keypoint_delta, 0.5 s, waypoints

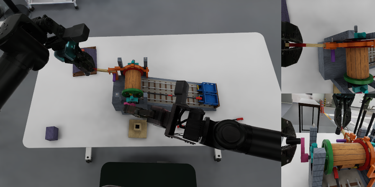R -74 662 216, -81 47 35, 50 87 0, 13. L -220 675 400, 40 92 -3, -8 0 -100, 7. Camera 860, -3 92 39, 100 4 0

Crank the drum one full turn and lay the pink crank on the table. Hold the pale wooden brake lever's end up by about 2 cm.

R530497501507513500494490500 L500500500501499508500499494
